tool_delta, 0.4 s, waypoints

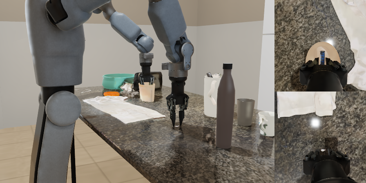R 159 319 1091, 0 100 -1, 89 0 45, 31. L 55 303 1603, 3 99 -12, -97 0 -23, 25. Camera 331, 0 17 99, 100 0 0

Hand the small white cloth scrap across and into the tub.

R500499488500500500469 L500501484500500500499
